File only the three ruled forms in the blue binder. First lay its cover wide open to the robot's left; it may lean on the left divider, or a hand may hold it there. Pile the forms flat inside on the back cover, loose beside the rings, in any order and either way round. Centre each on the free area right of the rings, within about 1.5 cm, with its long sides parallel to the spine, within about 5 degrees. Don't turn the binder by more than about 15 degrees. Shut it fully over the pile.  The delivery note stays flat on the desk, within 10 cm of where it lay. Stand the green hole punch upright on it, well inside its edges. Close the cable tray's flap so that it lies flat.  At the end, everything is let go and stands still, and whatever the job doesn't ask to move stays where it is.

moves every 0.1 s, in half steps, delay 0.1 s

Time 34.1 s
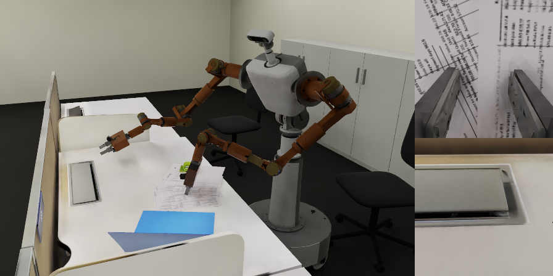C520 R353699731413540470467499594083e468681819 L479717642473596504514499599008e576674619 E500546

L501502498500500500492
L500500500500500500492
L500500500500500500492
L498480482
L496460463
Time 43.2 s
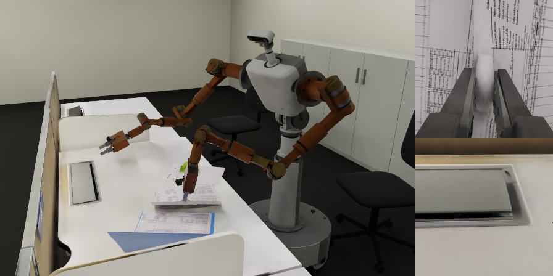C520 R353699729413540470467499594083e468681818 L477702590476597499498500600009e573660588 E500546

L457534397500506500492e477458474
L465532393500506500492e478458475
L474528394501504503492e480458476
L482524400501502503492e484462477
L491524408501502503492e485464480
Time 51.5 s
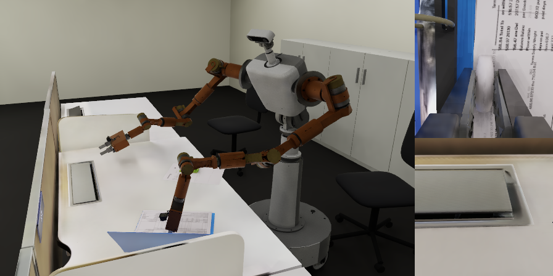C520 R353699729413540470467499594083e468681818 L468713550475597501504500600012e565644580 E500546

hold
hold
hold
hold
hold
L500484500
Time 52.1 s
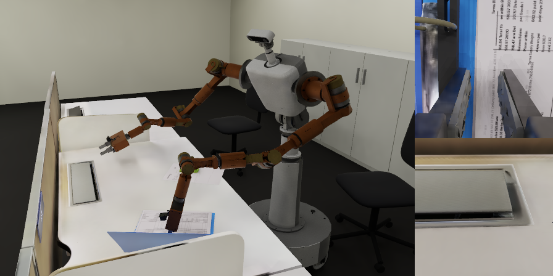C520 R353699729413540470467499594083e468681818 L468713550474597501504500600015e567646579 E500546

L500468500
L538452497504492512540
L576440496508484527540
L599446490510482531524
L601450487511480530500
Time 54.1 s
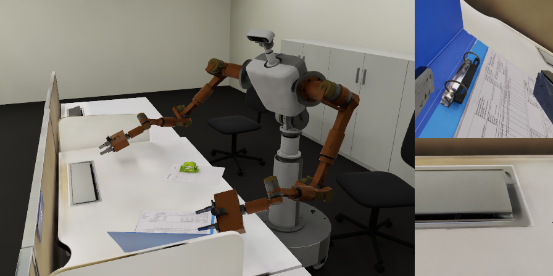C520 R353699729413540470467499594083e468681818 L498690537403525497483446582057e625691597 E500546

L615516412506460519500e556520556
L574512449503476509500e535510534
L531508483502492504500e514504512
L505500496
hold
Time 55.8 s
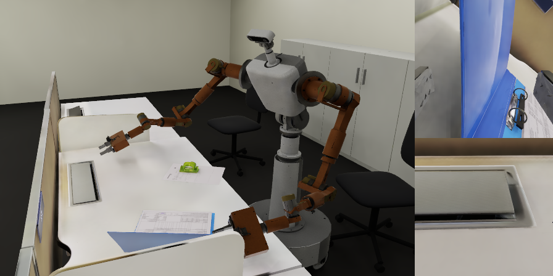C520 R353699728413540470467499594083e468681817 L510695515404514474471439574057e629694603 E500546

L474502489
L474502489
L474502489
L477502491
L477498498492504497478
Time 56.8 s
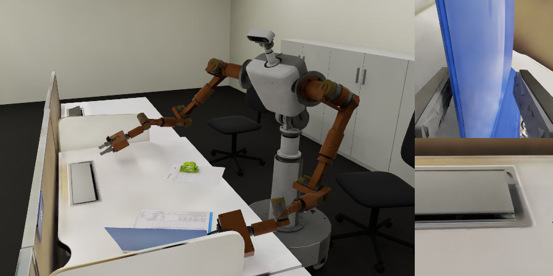C520 R353699729413540470467499594083e468681817 L499695515403515481476451584032e623691595 E500546

L505494521472524491493
L505492521474524492490
L506490519475524490492
L509486518474524492490
L510480517474522492491
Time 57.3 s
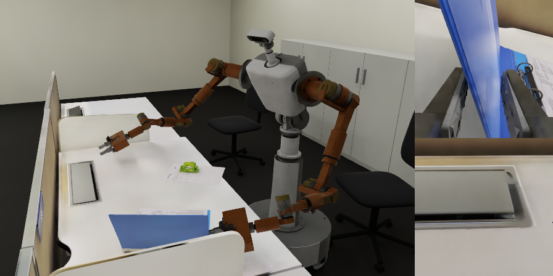C520 R353699729413540470467499594083e468681817 L501693521402522500495478597013e627687586 E500546

L512468521470518494487
L513456524466514496490
L508470523470506498500
L505486525477502501500
L502492526479500502500
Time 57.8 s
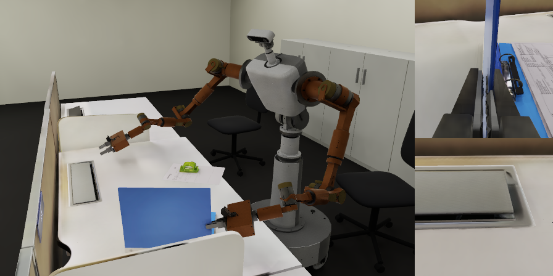C520 R353699729413540470467499594083e468681818 L504686527404526504505504600001e632686583 E500546

L501494520486500500500
L500494522486500500499
L501494527480500501499
L501496530477500501499
L501498520484500501499
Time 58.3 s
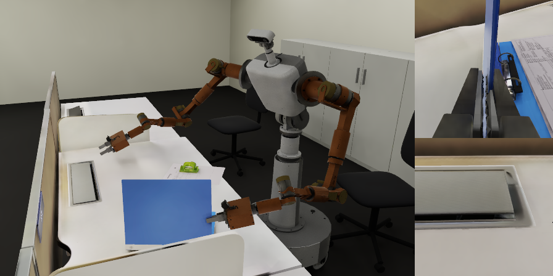C520 R353699729413540470467499594083e468681818 L504684533403526499505521598001e635689588 E500546

L500498522484500501499
L501498527480500501499
L501498530480500501499
L501498523484500501499
L501502523484500501499
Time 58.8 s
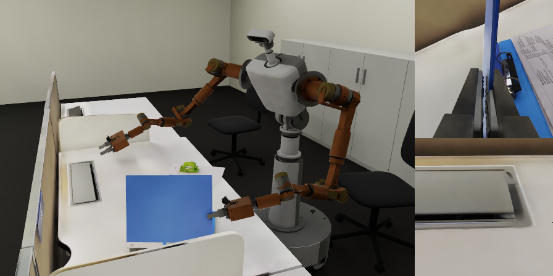C520 R353699729413540470467499594083e468681818 L504684540403525495504536593001e638691594 E500546

L502502526480500501499
L501502527480500501499
L501502523484500501499
L501504523484500501499
L500506524480500501500
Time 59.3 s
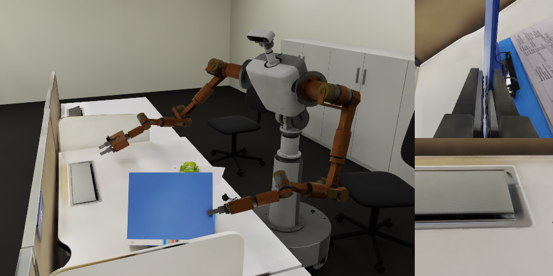C520 R353699729413540470467500594083e468681818 L505685545403523491504550587001e641693599 E500546

L501508527480502501500
L501506523486500500500
L502508521483500500500
L500508524480500501500
L501510527480500501499
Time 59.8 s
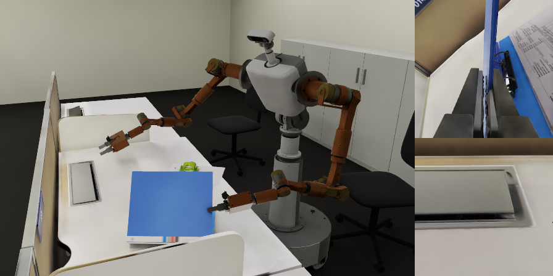C520 R353699729413540470467500594083e468681818 L505687552403521488504565576001e644695605 E500546

L501508523484500501500
L500512517482500502500
L500518517477500501500
L502522518477500501500
L501520516471502499518
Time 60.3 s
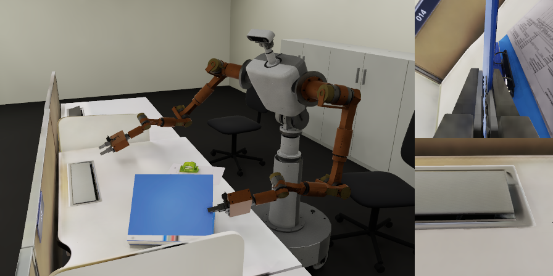C520 R353699729413540470467500594083e468681818 L505690557403516484503578562001e648695610 E500546

L500518514466502496518
L500518514467502492530
L499516512466504489522
L495516511470508484529
L492516509476512478523
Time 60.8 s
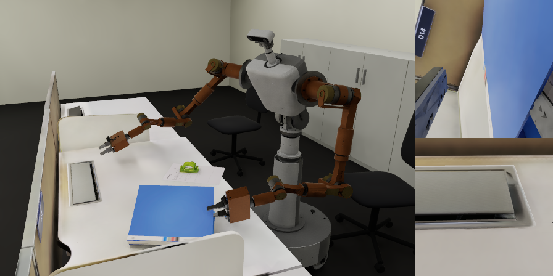C520 R353699729413540470467500594083e468681818 L504695561403518482511592538050e650695611 E500546

L493520503486510475521
L493524500491506474515
L493522500495504479500
L504518498498502486505
L517518497501500488505
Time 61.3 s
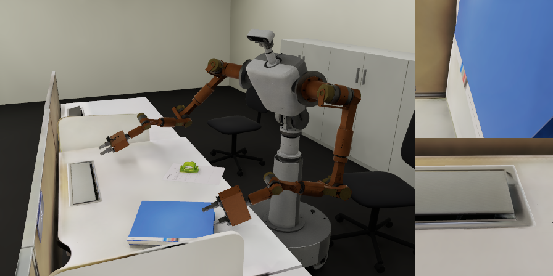C520 R353699729413540470467500594083e468681818 L503701562408537486533591526082e646694605 E500546

L523518499502500487500
L520516499501500488500
L511482522
L504452547497502500500
L490470539
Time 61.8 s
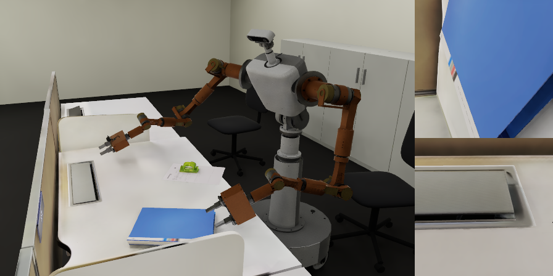C520 R353699729413540470467500594083e468681818 L507698566411543486539589525083e646694605 E500546

L481500521
L479510517497502500500
L479508517
L482506512
L488514506
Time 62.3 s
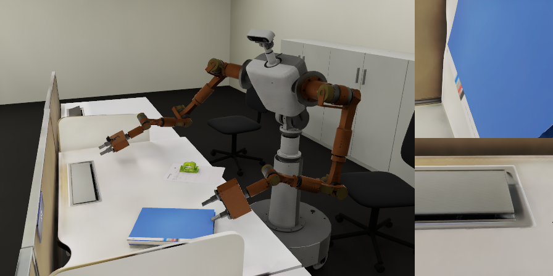C520 R353699729413540470467500594083e468681817 L503699570411543487539589524083e644695609 E500546

L492524501
L494530501
L497518500
L502482501
L507456500
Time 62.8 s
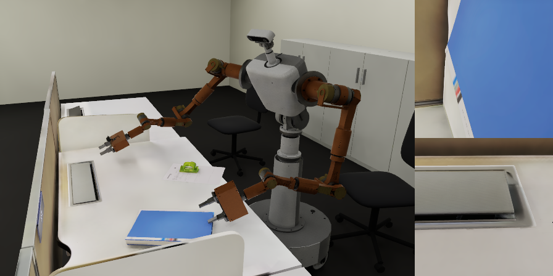C520 R353699729413540470467500594083e468681818 L501702570410542487538589523083e644695609 E500546

L533446498
L556442497
L556458497
L546468498
L526486498
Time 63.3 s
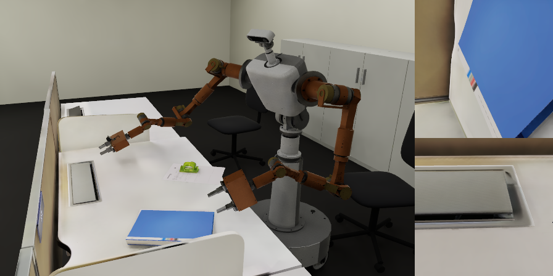C520 R353699729413540470467500594083e468681818 L510690571410542487539589523083e648694607 E500546

L506498499
hold
hold
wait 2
L497506498497502501500e504500498
L486524493495504504500e508496489
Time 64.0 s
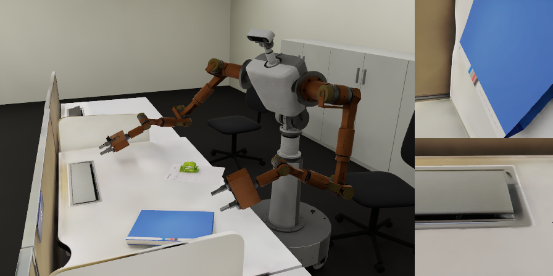C520 R353699729413540470467500594083e468681818 L512689571410542487539589523083e651694606 E500546

L477544484493506507500e514494480
L478560475492506509500e518490474
L486562468490504508500e519490472
L494556467491502506500e516490477
L497536476495500504500e510494485
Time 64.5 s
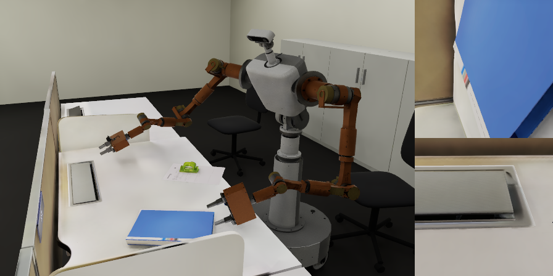C520 R353699729413540470467500594083e468681818 L508702565407535488533593515083e654692602 E500546

L500514490e505498493
hold
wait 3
L494498498
L485496497
L482498497
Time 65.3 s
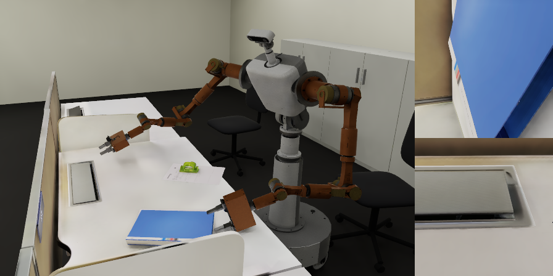C520 R353699729413540470467500594083e468681818 L506705562407534487533594513083e654692600 E500546

L480500501
L482502502
L482502502
L490490500502498508500
L500480500501496516500
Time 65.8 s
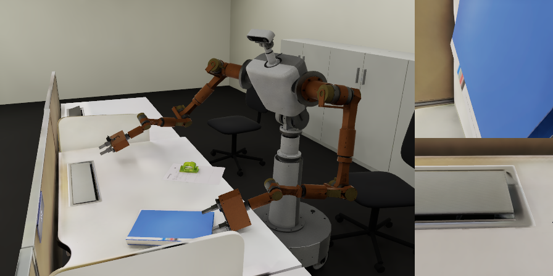C520 R353699729413540470467500594083e468681818 L502704562406533487531594513083e650692600 E500546

L506478502500496517500
L509478501500496517500
L508476498502494518500
L508474498505494518500
L508476498515494517475
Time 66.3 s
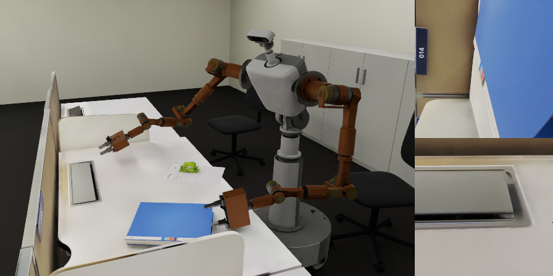C520 R353699729413540470467500594083e468681818 L504698562403517483514598516083e653693605 E500546

L508478496523494516475
L505482493529494511463
L502486490534496507469
L501486488537498503466
L501486488537500503475
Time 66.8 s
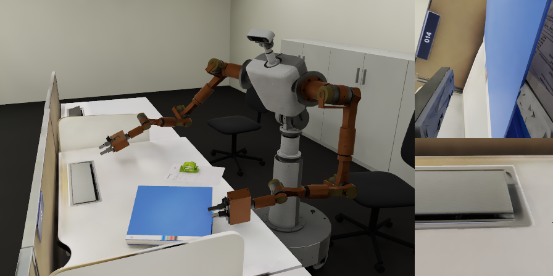C520 R353699729413540470467500594083e468681818 L505694561402514483505590544016e653694607 E500546

L499482480535500502484
L498480472534500500490
L497474466537500499500
L498474464537500499500
L498480467530500499500
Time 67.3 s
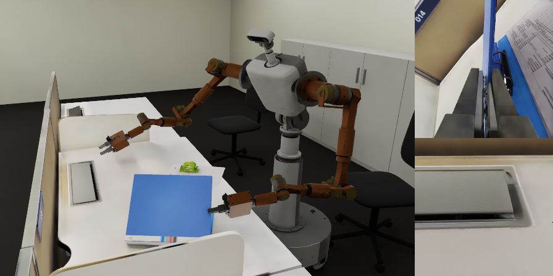C520 R353699729413540470467500594083e468681818 L505689554402518488504570571000e650693601 E500546

L498486472523500499500
L499488473523500499500
L500492483516500499500
L498494482513500499500
L497492476520500499500
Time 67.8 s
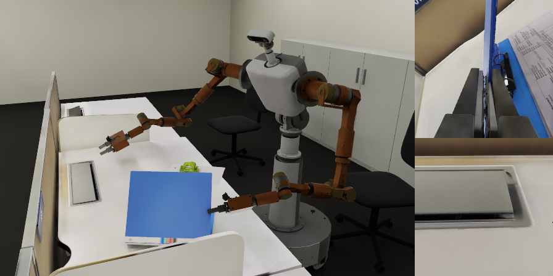C520 R353699729413540470467500594083e468681818 L504686548402521492505556583000e647691594 E500546

L498490472523500499500
L498494482513500499500
L498496482514500497500
L500496476521500498500
L501496471523500499500
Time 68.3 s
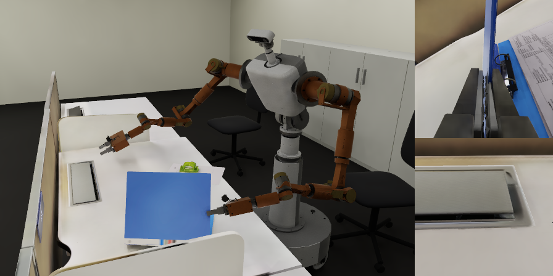C520 R353699729413540470467500594083e468681818 L504684542403523496506540591000e644689589 E500546

L499496480514500500500
L498498482514500500500
L497500476520500499500
L498498472523500499500
L499498480516500499500
